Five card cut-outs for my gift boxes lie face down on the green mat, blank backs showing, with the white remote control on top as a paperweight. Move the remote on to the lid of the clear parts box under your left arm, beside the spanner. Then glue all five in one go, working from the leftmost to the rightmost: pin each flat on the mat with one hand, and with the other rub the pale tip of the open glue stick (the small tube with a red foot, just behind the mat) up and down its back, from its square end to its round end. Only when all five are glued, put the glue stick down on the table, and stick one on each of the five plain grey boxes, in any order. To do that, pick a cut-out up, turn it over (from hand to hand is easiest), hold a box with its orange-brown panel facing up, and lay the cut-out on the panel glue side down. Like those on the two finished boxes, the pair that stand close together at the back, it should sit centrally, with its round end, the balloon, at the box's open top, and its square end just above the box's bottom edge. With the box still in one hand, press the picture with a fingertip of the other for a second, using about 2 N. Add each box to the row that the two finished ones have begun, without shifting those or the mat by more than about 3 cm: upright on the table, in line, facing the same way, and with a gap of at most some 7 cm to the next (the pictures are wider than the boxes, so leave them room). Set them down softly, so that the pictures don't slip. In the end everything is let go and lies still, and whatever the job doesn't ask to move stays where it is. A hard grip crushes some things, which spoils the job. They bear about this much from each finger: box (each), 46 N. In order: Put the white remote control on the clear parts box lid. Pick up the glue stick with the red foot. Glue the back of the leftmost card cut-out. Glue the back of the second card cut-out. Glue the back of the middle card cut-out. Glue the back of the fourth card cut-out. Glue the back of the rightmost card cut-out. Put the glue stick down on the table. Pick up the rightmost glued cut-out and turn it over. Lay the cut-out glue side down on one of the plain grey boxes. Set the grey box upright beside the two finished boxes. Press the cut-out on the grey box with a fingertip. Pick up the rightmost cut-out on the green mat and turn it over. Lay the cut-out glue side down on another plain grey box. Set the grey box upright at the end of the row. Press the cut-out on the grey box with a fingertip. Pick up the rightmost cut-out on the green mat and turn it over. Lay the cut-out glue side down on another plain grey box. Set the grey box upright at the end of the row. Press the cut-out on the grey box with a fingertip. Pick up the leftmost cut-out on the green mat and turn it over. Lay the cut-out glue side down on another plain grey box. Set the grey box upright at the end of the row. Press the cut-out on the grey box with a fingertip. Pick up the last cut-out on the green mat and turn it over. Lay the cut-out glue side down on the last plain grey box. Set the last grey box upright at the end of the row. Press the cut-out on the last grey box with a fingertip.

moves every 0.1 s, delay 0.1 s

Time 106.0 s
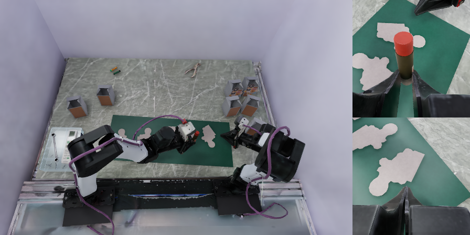C561 R570728355422531554557502582000 L537718342585533541547487413017

R489484505493509499540 L403522486470482526490
R488490505485515495540 L401525484469482527490
R488494508476523492540 L399527479469482527490
R491496512469530490531 L398529475468483527490
